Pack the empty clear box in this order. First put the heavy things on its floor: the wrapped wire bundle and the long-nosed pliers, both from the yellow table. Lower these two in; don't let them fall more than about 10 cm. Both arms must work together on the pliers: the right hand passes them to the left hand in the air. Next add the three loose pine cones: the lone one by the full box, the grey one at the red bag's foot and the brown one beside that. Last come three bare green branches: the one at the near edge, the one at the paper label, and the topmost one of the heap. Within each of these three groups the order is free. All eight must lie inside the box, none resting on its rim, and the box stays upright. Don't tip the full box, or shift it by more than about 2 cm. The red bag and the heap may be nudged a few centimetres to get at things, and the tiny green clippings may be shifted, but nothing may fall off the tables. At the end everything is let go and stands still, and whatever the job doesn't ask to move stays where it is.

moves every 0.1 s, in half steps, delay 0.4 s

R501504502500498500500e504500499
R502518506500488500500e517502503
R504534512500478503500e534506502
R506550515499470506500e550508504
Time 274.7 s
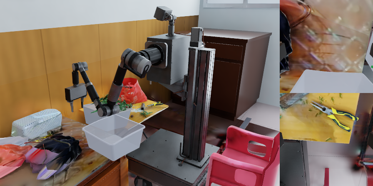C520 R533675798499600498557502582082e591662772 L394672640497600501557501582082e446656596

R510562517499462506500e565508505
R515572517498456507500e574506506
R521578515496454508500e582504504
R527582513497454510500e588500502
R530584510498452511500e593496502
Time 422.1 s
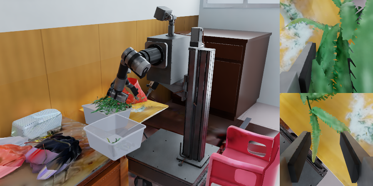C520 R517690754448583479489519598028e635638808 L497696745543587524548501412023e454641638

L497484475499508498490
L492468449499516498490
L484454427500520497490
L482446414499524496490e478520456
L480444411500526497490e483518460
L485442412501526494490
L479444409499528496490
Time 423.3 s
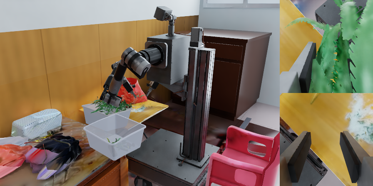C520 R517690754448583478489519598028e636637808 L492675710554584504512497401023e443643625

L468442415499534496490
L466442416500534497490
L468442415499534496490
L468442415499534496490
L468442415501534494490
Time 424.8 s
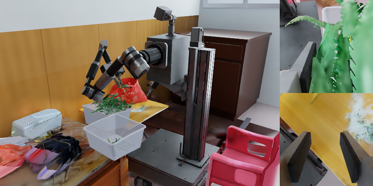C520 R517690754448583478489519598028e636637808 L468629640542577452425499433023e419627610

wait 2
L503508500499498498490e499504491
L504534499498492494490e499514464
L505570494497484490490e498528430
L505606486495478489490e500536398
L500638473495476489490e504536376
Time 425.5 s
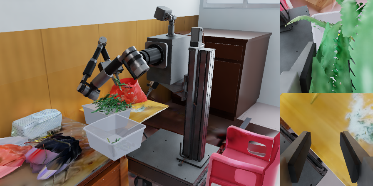C520 R517690754448583478489519598028e636637808 L467627635540577450422500438022e414624603

L491662454495478494490e511530359
L484678430497482500490e515518353
L478680405499488506490e520504354
L472672384497496510490e520490364
L473650371497504510490e520480384
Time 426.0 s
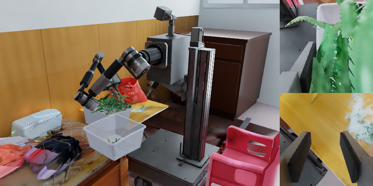C520 R517690754448583478489519598028e636637808 L467657631555572458435506424022e415629580

L475620374497510510490e517474404
L482586397498510507490e512476432
L489548434498508504490e508484460
L497516472e504494485
L501502494
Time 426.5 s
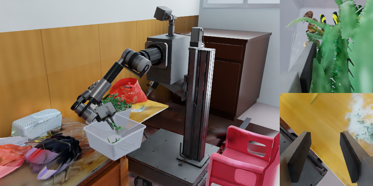C520 R517690754448583478489519598028e636637808 L459699604550577459436501424022e419629549

hold
hold
hold
L500500500500500500523
L500500500500500500523
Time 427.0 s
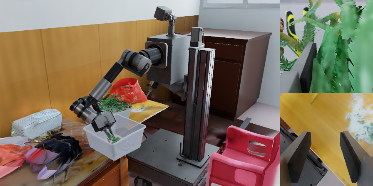C520 R517690754448583478489519598028e636637808 L458705596547577457433499426022e421626542

L500500500500500500511
hold
hold
hold
L488478511
L475456520
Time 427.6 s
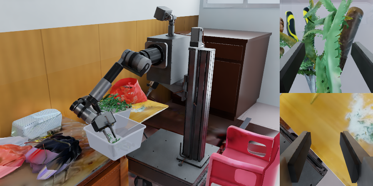C520 R517690754448583478489519598028e636637808 L458705595547577457433499426044e420626542

L461436535e497508520
L455422543e496510528
L454418549
L453416547
L451416545500498500500
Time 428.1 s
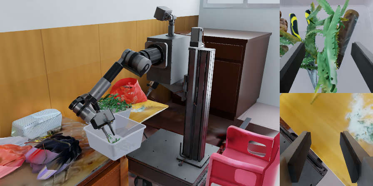C520 R517690754448583478489519598028e636637808 L453695600547577456433499426044e418624546

L451416545
L456428542
L464438536
L480466520
L493492508
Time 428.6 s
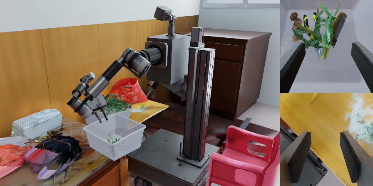C520 R517690754448583478489519598028e636637808 L442674610548576456433499426044e413622553

hold
hold
hold
hold
hold
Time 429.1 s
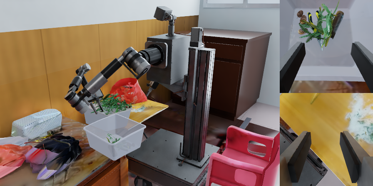C520 R517690754448583478489519598028e636637808 L437666615547577457434500425044e410618559

hold
hold
hold
hold
hold
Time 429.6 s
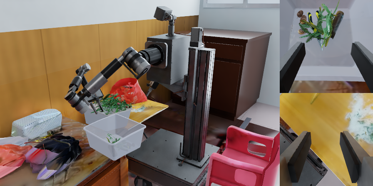C520 R517690754448583478489519598028e636637808 L437666615547577457434500425044e410618559

hold
hold
hold
hold
hold
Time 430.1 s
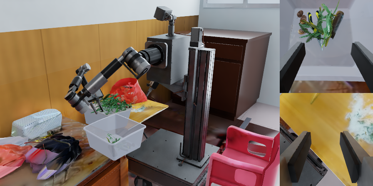C520 R517690754448583478489519598028e636637808 L437666615547577457434500425044e410618559

done
